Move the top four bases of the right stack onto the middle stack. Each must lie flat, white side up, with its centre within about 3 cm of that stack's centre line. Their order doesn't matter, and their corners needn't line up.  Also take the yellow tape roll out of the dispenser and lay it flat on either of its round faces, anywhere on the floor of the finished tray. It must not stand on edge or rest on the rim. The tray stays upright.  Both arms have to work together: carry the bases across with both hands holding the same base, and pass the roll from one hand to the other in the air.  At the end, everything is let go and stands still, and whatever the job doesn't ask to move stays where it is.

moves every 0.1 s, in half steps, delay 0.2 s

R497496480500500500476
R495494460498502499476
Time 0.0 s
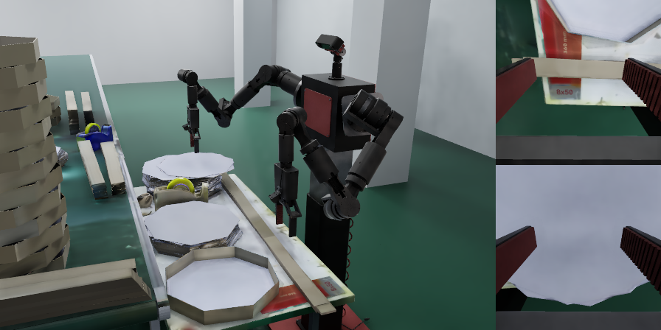C520 R439678794500600502470498595086e474644831 L536676582502600497464504593087e580648572

R490490435498500499483
R488486417e473468456
R485484395498502499505e470460442
R482482385
R479484382499502502500
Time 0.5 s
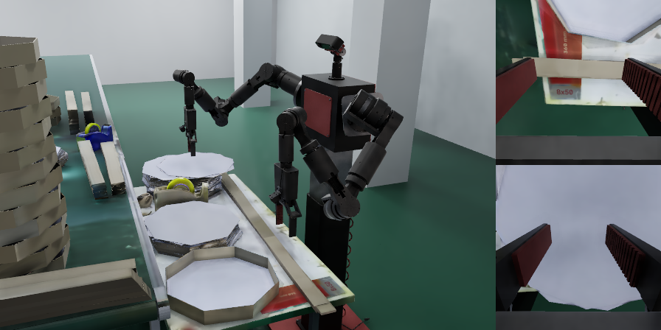C520 R436676777500600501471499596061e471639821 L536676582502600497464504593087e580648572

R480490378498504499500
R483496377498506499500
R484500375500508500500
R488502387501508498500
R490502399499508497500
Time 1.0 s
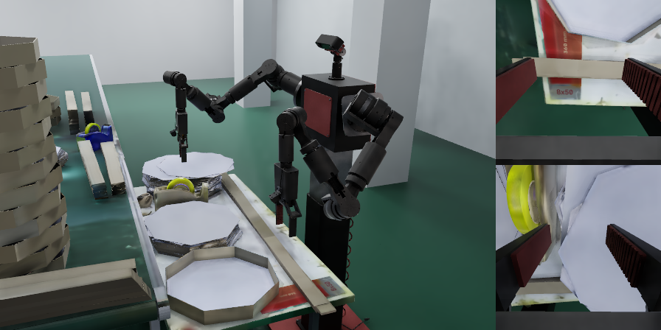C520 R429674747498600500476499597061e468630801 L536676582502600497464504593087e580648572

R494504423499506497500
R496502441501504498500
R501500468
R507498488
R505500498
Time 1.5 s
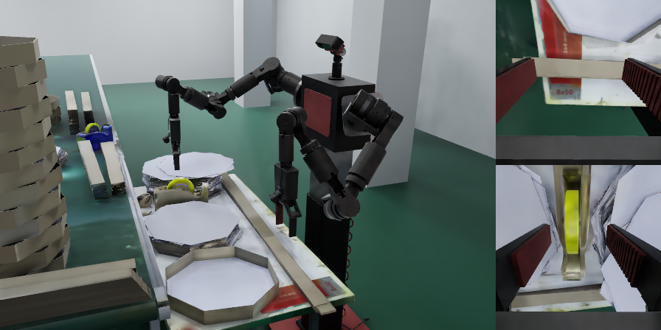C520 R426674729499600500481499598061e469622786 L536676582502600497464504593087e580648572

R504502499
R504500499
R504500499
hold
hold
hold
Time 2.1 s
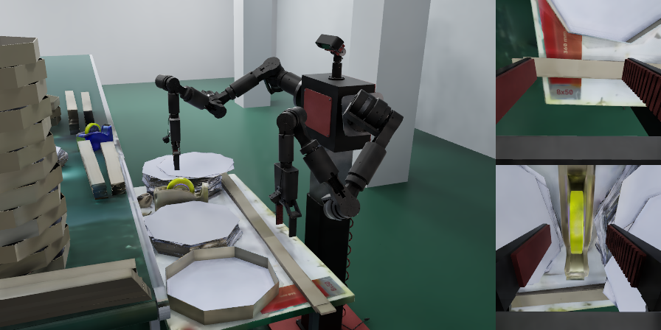C520 R427674729499600501481499598061e469621785 L536676582502600497464504593087e580648572

hold
R507518498500500500490
R513536498500500500490
R517556500500500500492 Le517480470
R516568502 Le523472459
R512564502 L504500495
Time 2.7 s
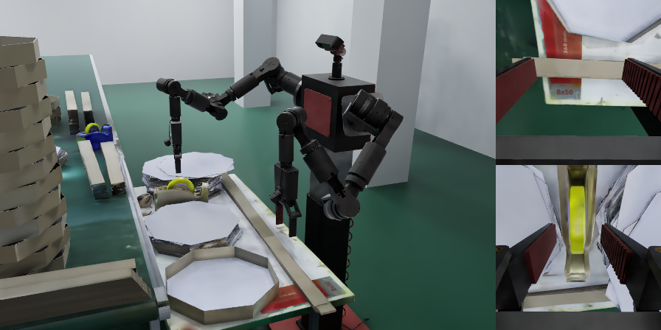C520 R429681729499600500481499598048e471625786 L535676583501600497464503593087e581647571

R506554500
R502534501 L493500508e514470467
R502518501 L485500512497502501500e512462460
R500508500500500500462 L461498524490508505471
R500502500500500500462 L435500544487512508471
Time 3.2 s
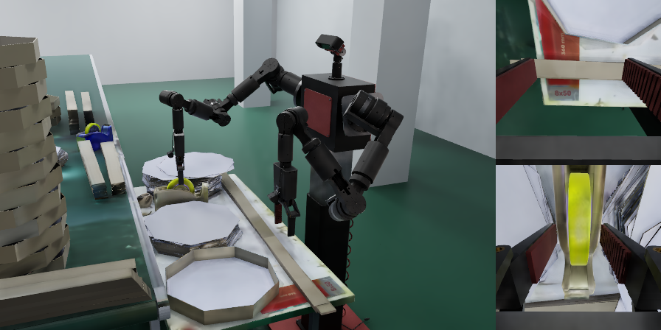C520 R430692729499600500481500598048e474631788 L534676582501600495465505594087e580643567

R500498500500500500472 L413498569481518510478
R500494500500500500491 L402498582476522513500e412470538
R500470500500500500491 L406498596470528517507e412470549
R500450500500500500491 L413500598468532518500
R500420500 L426502605463536521500
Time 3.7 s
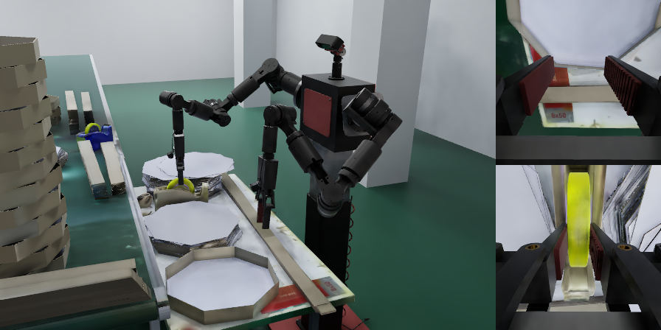C520 R431691729500600501481499598021e473630787 L513675599488597477479521596057e565638575

R498400499 L434502606460538522500
R500398489493500502490 L451504601458540521500
R502404484491502501490 L460504594458540523500
R519436454474504501490 L473508582455542524500
R532464422458508500490 L480508572455542524500
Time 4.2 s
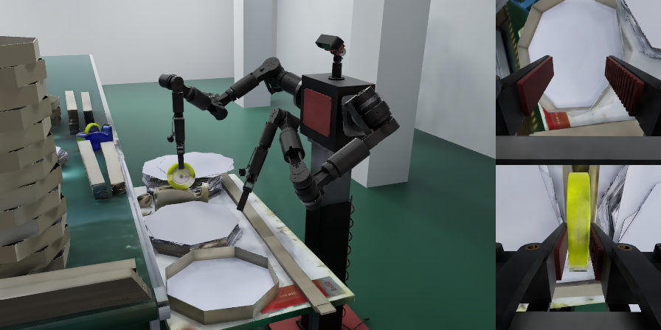C520 R432669728500600498481502598021e472626785 L496673625457578454503552585057e548634594

R547498400443510499490 L488510557454540522500e489506547
R558514381434510500490 L490512545454540522500e496510535
R563522378430510498490 L495516532456540522500
R563520378430510498490 L496516522454540522500
R563522380430512498490 L498514510454540522500
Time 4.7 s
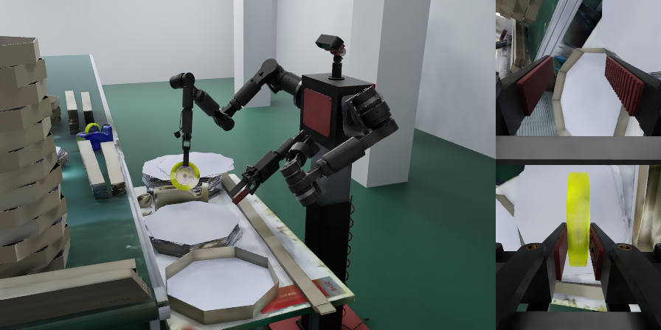C520 R443665700497586449489550586021e486643787 L491671641424543451513584553057e543634607

R564522381431512496490 L501516503454540522500
R564522381431512496490 L505518491453538519500e508504471
R564522381432514494490 L507518486453536519500e511506464
R566522383432514493490e637534545 L507522481465528515500
R564522387433512491490e594516540 L503522480473520509500
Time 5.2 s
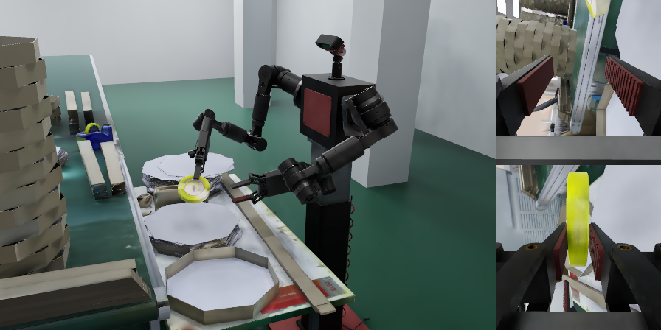C520 R457668668490539409494591540021e523666792 L491669646404506473503599512057e542633608

R550524414450510492490 L500520481485508501500
R536522435462508486490 L500522481493500495500
R521506465480504491490e511494487 L500520481e513508475
R507502488493502491490e494502506 L500522481e513508475
R503498497 L501524479
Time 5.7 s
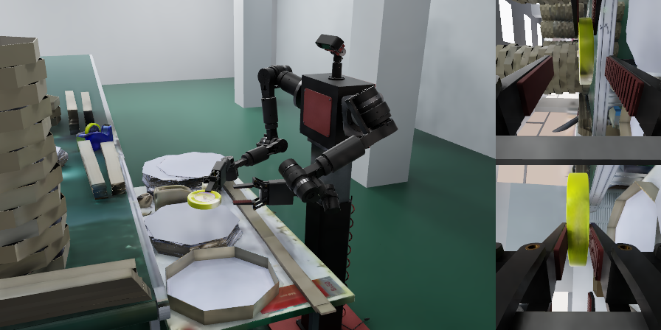C520 R469673648484501401500600501021e543668793 L491669646402498483498600501057e542632605

L500522483
L500514489
L500508494
L499506496
hold
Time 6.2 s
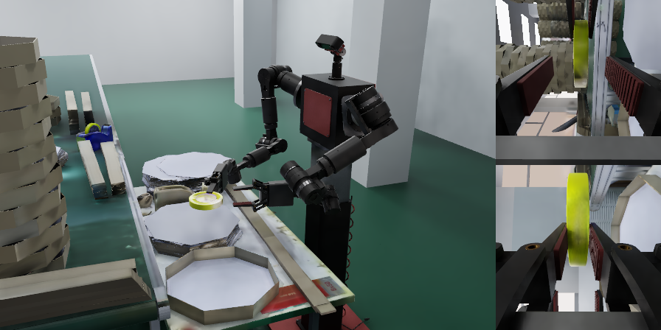C520 R469672648483500401500600500021e542668794 L491672644402500482500600500057e543633603

hold
hold
hold
L485500495500500500491
L470500489500500500491
L453498483500500500493
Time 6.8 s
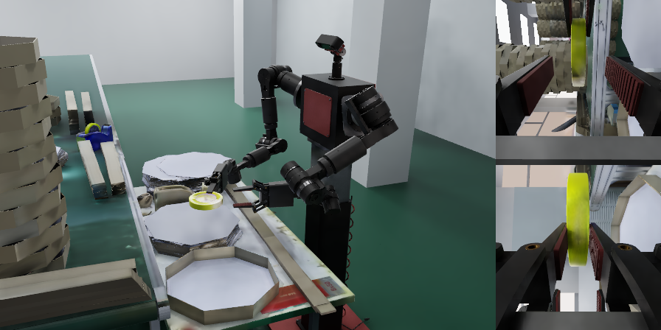C520 R469672648483500401500600500021e542668794 L491673643402500482500600500056e543632601

L439496480
L440496483e502480467
L450496486e506488470
L470500489501500503464
L485498495499500502464
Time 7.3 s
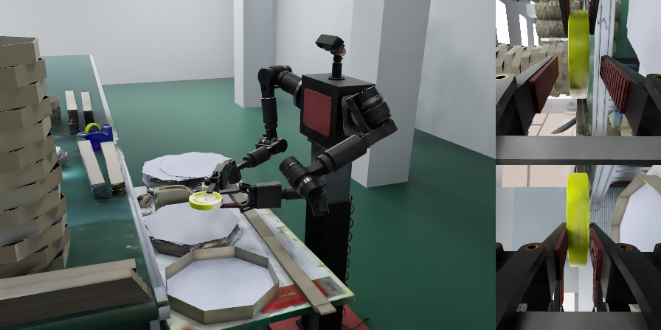C520 R469672648483500401500600500021e542668794 L477672640402500482500600500047e542627596

L496500499500500500473
L498500499500500500490
L500500500500500500490
L500500500500500500490
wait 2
R500500500500500500533
R500498500500500500533
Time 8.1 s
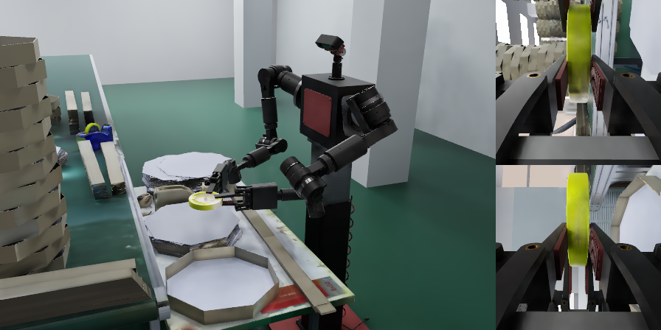C520 R469673648483500401500600500021e542668794 L476672639402500482500600500021e542627595

R500500500500500500527
R500500500500500500508
hold
hold
hold
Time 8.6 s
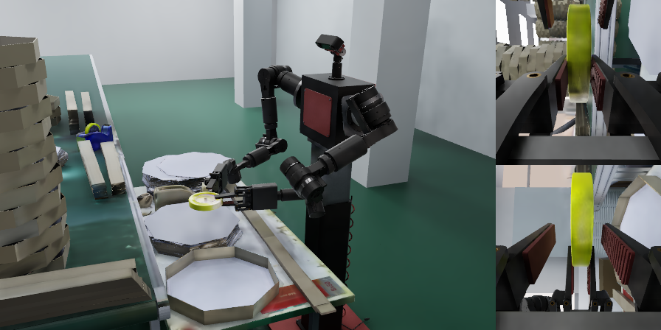C520 R468672648483500401500600500051e541669797 L476673639402500482500600500021e543627594

R499500502
hold
R504500518504500499500e472514549
R506500536509500499500e461520577
R510506565517498506500 L501502498
R509506586521498506500 L499504496e512508485
R493508606522500521475 L501514468500500494490e522500457
R479510618522500538475e470502619 L505524438502500490490
R460516628523500549483e464494628 L508536403502498488490
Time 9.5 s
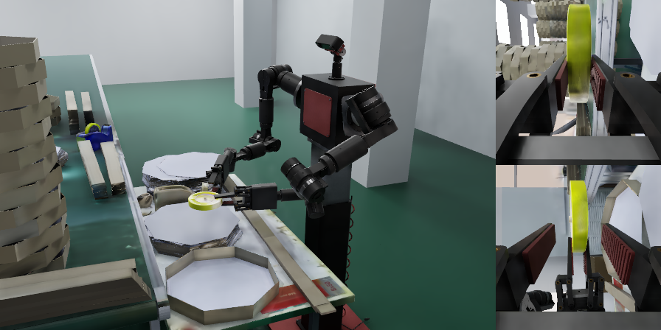C520 R470671665483512402496599513044e534672817 L475674637402501482501600500021e545626590

R448516632524500558500 L508544384504498484490
R426516628524500558500 L508548371502500484490
R410516620523500559500 L508546367502500484490e570448394
R406514625523502559500 L509550369500498481490e578446401
R411514634522502557500 L511554370501498479490
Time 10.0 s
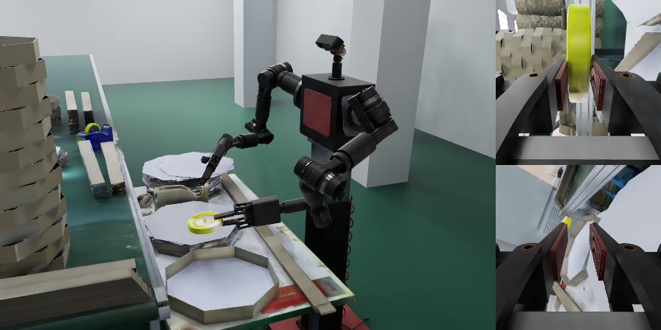C520 R454675697474521406449580532024e528669845 L477685610403515483515599503021e555616570

R430514645522500557500 L509566380503498475490
R445516650523500555500e558476568 L509574388503498474490
R470518649521502554500e592488544 L505568415504500478490e545466465
R487514642519504554500 L502562435502500482490e533484478
R483512641516506544500 L502554467500498487490
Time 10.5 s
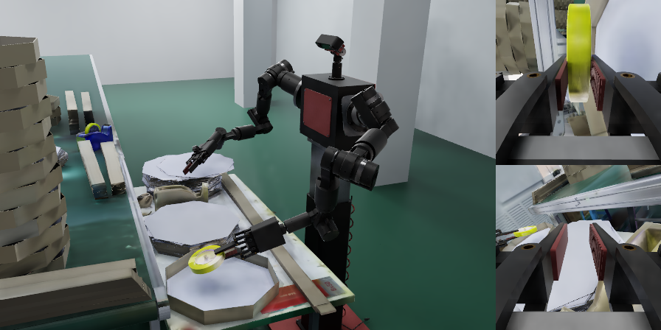C520 R436678733462522410416531544024e533662864 L480702582408536483536593507021e568604554

R471512638514508537500 L502546488500498494490
R467508643510514520500e574496495 L502534501502500494522
R473504645505520504500e572492494 L502526501500502494522
R476500649503524499500 L502516501499500496519
R480500648501524496500 L504510501502500494505e513502494
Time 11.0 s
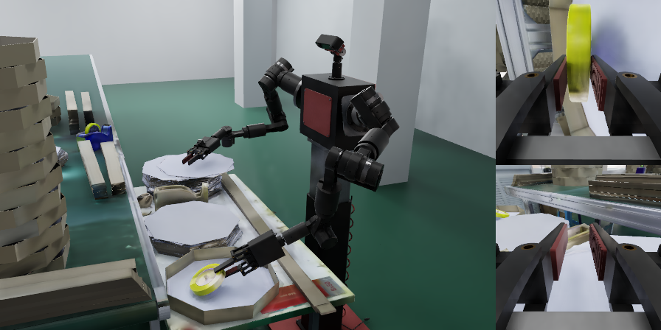C520 R431680767449520417415502553024e554659868 L480713578411544484543590508037e570604553

R482502649502524494500 L506510502503500492500e517494489
R482500649502524494500e547488494 L509512499502500490500
R483500647501526496500e541496487 L515514499502500490500
R480500648501526496500 L518510502503500491500
R483506634502522494500 L534506506503500492500
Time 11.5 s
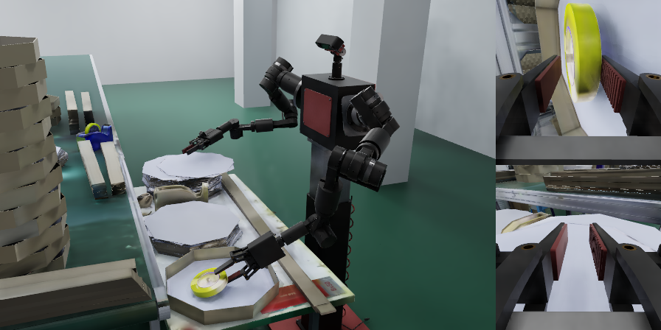C520 R426679805433523430428504570024e566655869 L482716579415550484549587509041e572603552

R483512624501518496500e506498500 L544502507
R484526590501512498500e492510493 L544502507
R485538565501508498500 L538502505e527508491
R489536536 L521502501e524508492
R491530524 L509502499
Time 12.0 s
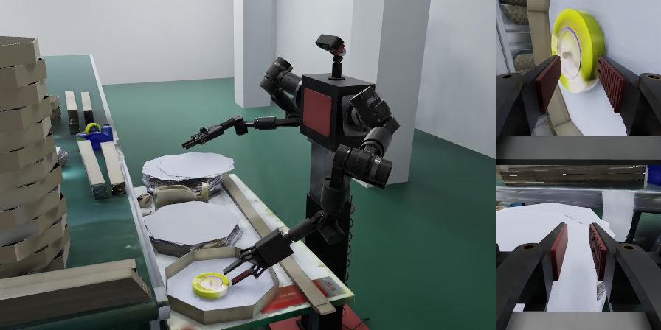C520 R422684832424526440439505579024e569655869 L491716581416553485552585509041e575602550

R495516509
R497504503
R500500500
hold
hold
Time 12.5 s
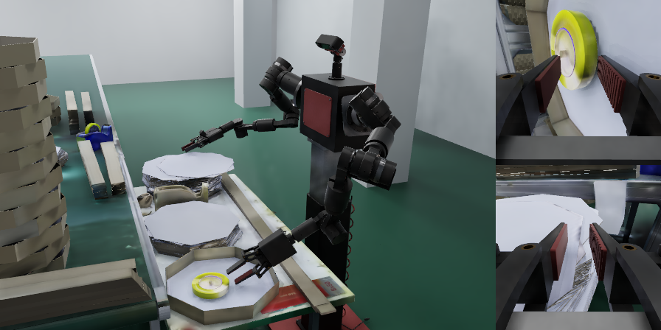C520 R420688836424526441440505580024e567656869 L492716581416553485552585510041e577603549

R501502498
R500504500
R500504500
R500504500
R501506498
R502506501
R500506500
R500506500
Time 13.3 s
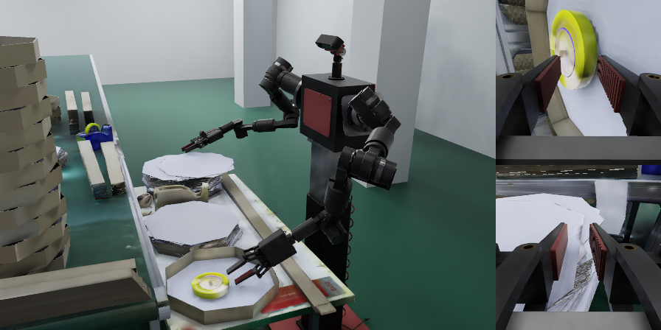C520 R420689835424526441440505580024e566656868 L492716581416553485552585510041e578603549

R500506500
R500506500e499494508
R500506500e499494508
R501506498
R500506500
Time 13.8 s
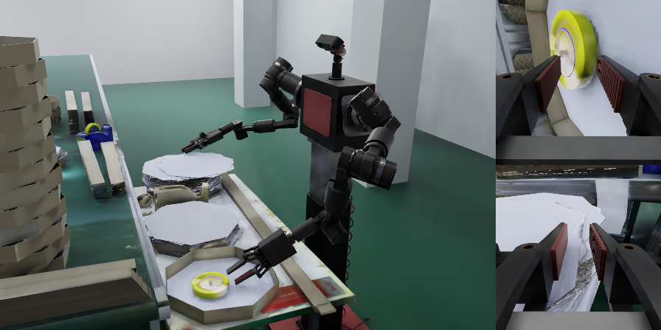C520 R420690835424526440439505579024e566656868 L492716581416553485552585510041e578603549

R500506500
R500506500
R499506502
R501506503
R500500500
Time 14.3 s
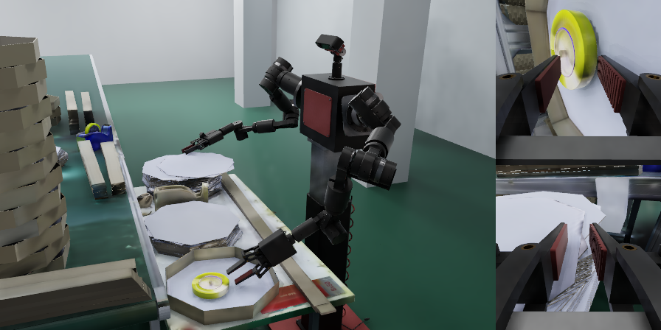C520 R420691835424526440440505579025e566656869 L492716581416553485552585510041e578603549

hold
hold
hold
R503502497 L486482503499500502500
R505502491 L470466506498502506500
R515502469 L449440511498502512500
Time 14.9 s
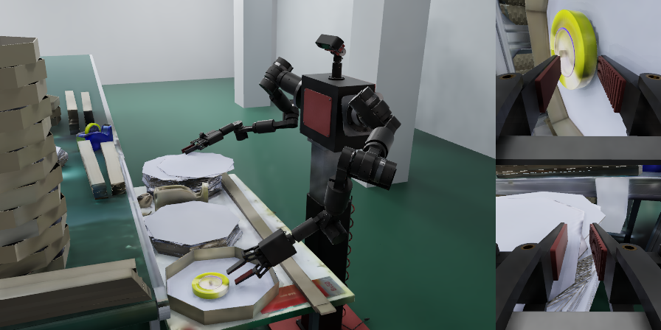C520 R420691835424526440440505580025e567656868 L491716581416552485552585509041e578602549

R525500448 L435422515498504516500
R535500434 L432414529498506518500e508490496
R536500430 L433412537498508518500e507498498
R532502441 L454430562500508517495
R525502454e526504469 L472446583500510517495
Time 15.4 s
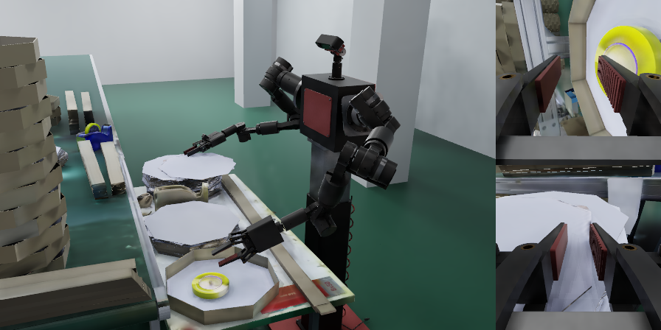C520 R426691822424526441440504580025e572657863 L476696586409540487540592505041e577601549

R513500477 L496466611500512517500
R505500491 L511476627500512517500e476574532
L518482638503514516500e480584537
L521486635503512514500
Re499492515 L522486633501512515500
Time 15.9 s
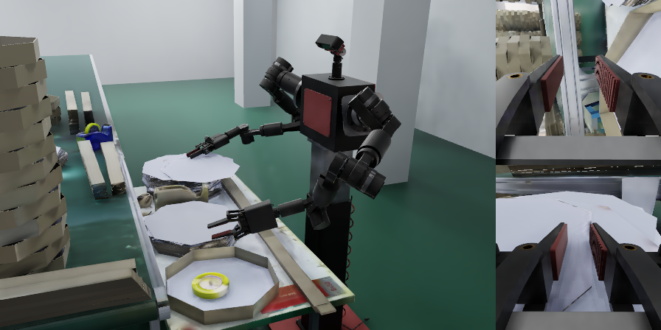C520 R429691816424526440439505579025e577657859 L474686613403525497525597501036e571612556

Re498492516 L520484637503514516500
L522488638503516514500e483574558
L525492637502518511500e490570558
L531500632503520510500
L535504632504524508500
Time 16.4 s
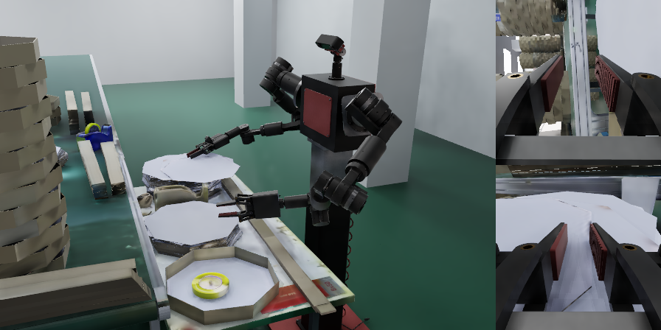C520 R429691816424526441440505580025e577656860 L479683647401513510513599498036e565630569

L540508631502526505500
Re499492515 L540512631501528504500
Re498492516 L540512631502528505500
L541512632502528505500e488530551
L541512632503528503500e489528553
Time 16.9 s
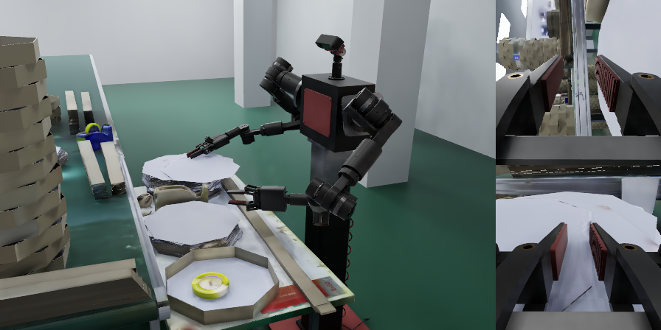C520 R429691816424526441440505580025e577655861 L488685680405507532507600498036e561640582

L540514629503528503500
L542514630501528504500
L541510632501528504500
L538510631503528503500
L532510629503526503500
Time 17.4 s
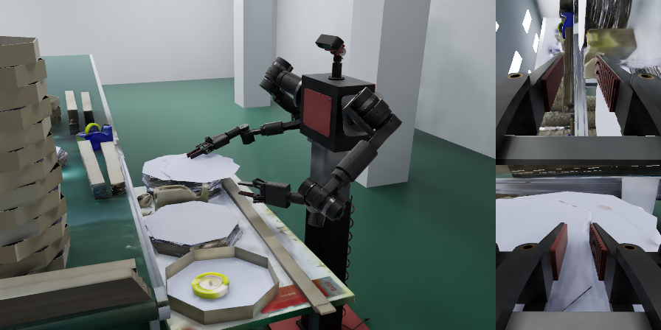C520 R429691816424526441440505580025e577655861 L499689713416503554503600498036e556645597

L507512622501522504500
L486512616501518504500
Re498494512 L456510603501510503500
Re498494512 L438510595
L433506578
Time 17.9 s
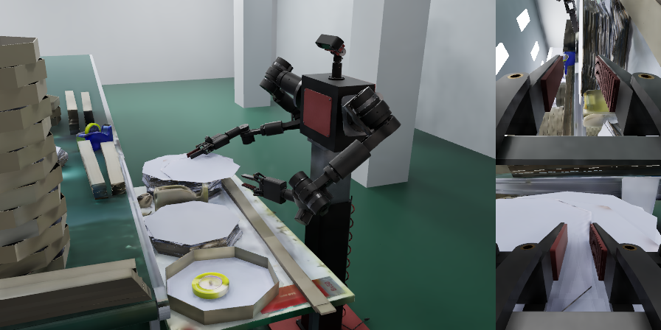C520 R429691816424525441440505580025e577655862 L498693742427501568501600500036e551646615

L440504566
L458500544
L474498531
L486498514
L496500505
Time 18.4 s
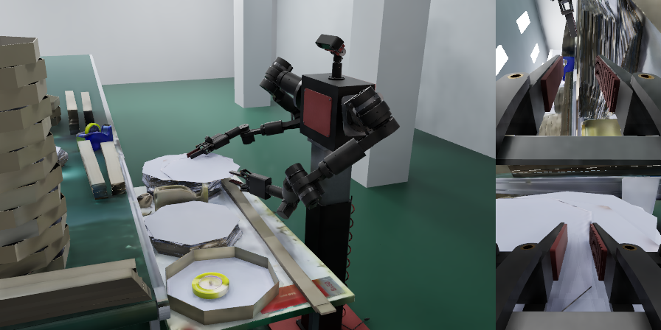C520 R429691816424526441440505580025e577654863 L485694757427500568500600500036e549645630

hold
hold
hold
R507476505495498507500 L500500500500500500464
R514454507491498512500 L500500500500500500464
R533438508475500499512 L500500500500500500476
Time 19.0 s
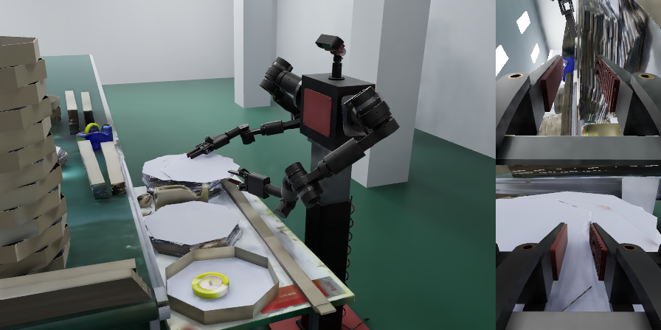C520 R430690816424524439438505578025e579653863 L484694757427500568500600500025e549645631

R550434503459498485512 L500500500500500500495
R568446495447496464509
R579460488437496445500
R583466483436494443500 L500492500
R583468481434492442500e532472501 L500486500
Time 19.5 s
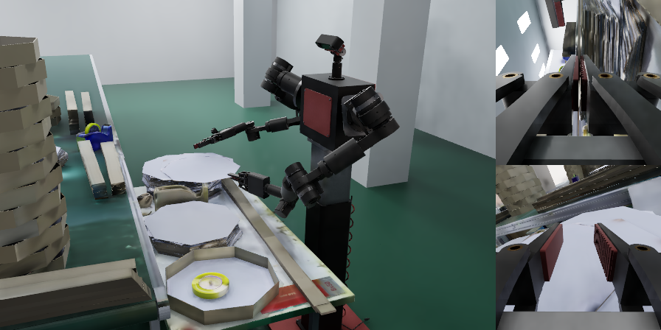C520 R444676816429514431445550567035e585647865 L484693757427500568500600500002e549644631

R583468483433492439500e532486482 L494472498
R580466484436494443500 L491458497
R580478495443496447500 L477448492
R582492502447498453500e540490459 L471446487
R572522520464504470500e535516432 L471454487
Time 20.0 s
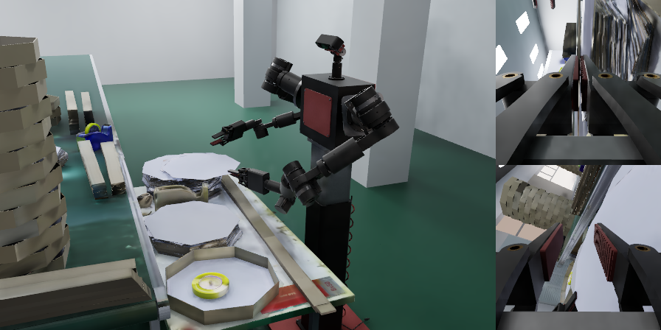C520 R465668811439505421484597518035e593639866 L483687757427501569502600500002e546641628

R558550534483508488500 L476464489
R529558519492508493500 L487480495
R505554498497504497500e493532466 L494492498
R480532474e486536469
R464516459
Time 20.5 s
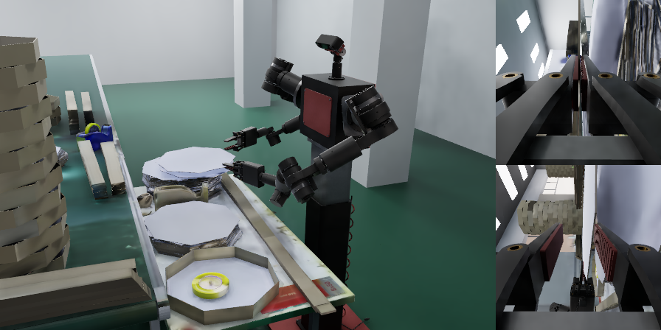C520 R477678814437500422500600500035e598640857 L478680755427501569501600500002e543637624

R469504463499500502465
R476500472500500500465
R486498484500500500476
R496498494
hold
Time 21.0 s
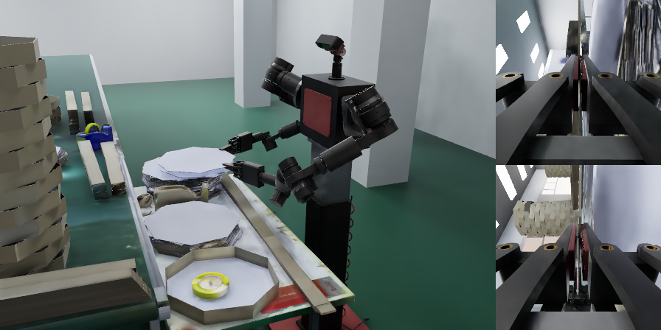C520 R470681808437501423501600500002e596646853 L478680755427501568501600500002e543637624

Re502494507
Re502494507
hold
hold
hold
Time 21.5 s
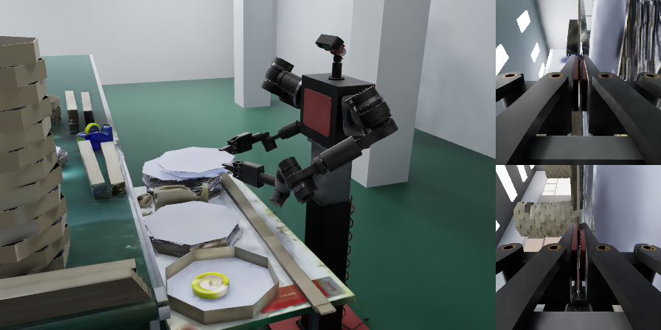C520 R470681807436500423501600500002e596646853 L478680755427501568501600500002e542637622

R497500480 L499500478
R496500458 L499500457
R492500427500496500499 L500500430500498500499
R491500407e501502492 L497500408500496500499
R490498388500494500499e498504493 L498500389500494500499
R489500377500494500499 L497502378500494500499
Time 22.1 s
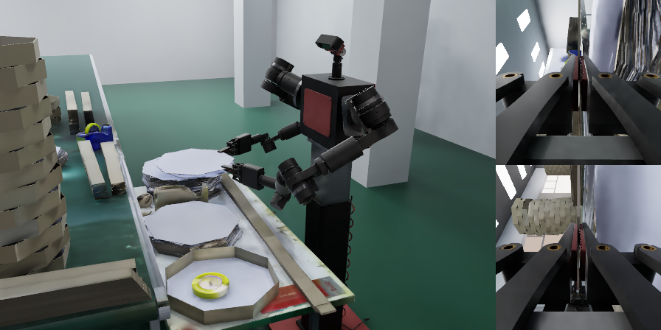C520 R469680794438500422500600500002e596647850 L477679742426501567500600500002e543635612

R487500372500494500499 L497502373500494500499
R487498372500494500499e479518493 L494500375497494501499
R487498372500494500499e473520503 L495500373497492501499
R491500373498494499499 L497502373500492500499
R494502375500494500499 L503504375500494500499
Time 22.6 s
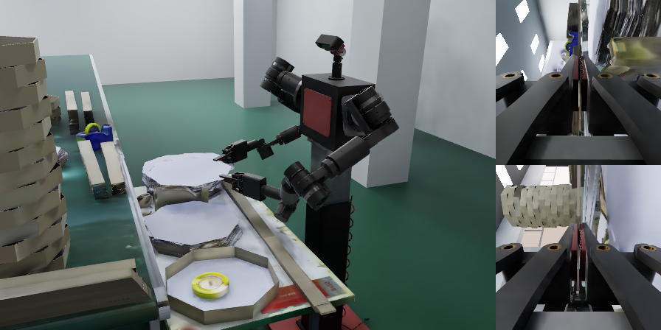C520 R465680763442501419501600500002e592651846 L477680711422501563501600500002e547629590

R498504376500492500499e462530488 L506508379498494499499
R505508381501492498499e459528496 L513512381499494497499
R513512383499492496499 L519516383501494498499
R518518385499494496499 L524520387501494498499
R518520385501494496499 L528522389499492496499
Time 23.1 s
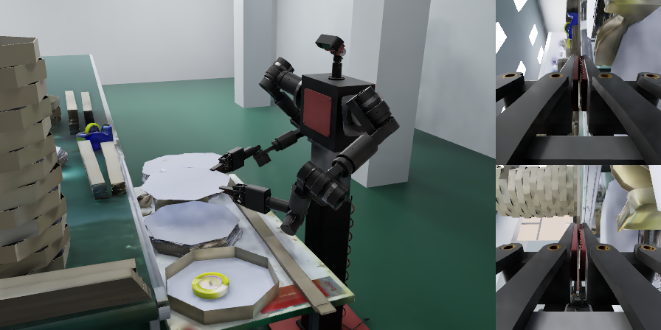C520 R466682732447502415502600501002e584658841 L480682681419501559502600500002e556622572

R517526400501494496499e459524485 L526528405499494496499
R514530416501494496499e456524493 L522534416499494496499
R513546441500496494499 L515546442
R509554458 L510554461501498496499
R502558482501500496499e477512494 L506560483
